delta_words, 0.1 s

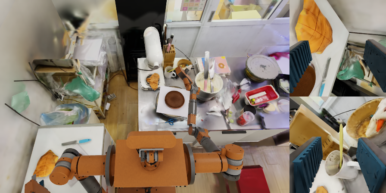R 323 1175 903, 0 43 90, 70 65 -31, 37. L -645 1158 46, -53 55 65, -35 -84 42, 60. Camera 1368, 1 88 48, 100 -1 0

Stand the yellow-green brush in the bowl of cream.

R down 2 away 3 tipaway 0 close 1 L right 0 tipaway 0 close 1
